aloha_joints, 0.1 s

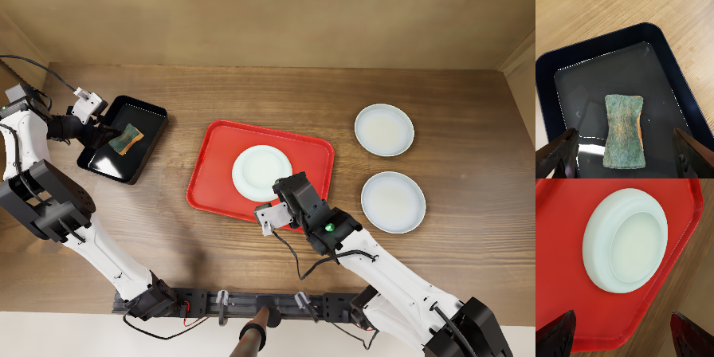R joints 40 74 42 -19 6 -83, 271 -42 132, 55 33 -77, 65 40 64, 70. L joints 35 134 117 -62 37 71, 459 456 118, 49 -40 -78, -62 -78 2, 67. Camera 50 -14 874, 33 2 -94, 3 -100 -1
[0.617, 2.337, 2.035, -1.082, 0.652, 1.244, 0.72, 0.704, 1.288, 0.729, -0.324, 0.108, -1.457, 0.74]

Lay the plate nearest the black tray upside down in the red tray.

[0.617, 2.337, 2.035, -1.082, 0.652, 1.244, 0.72, 0.703, 1.289, 0.723, -0.322, 0.105, -1.459, 0.75]
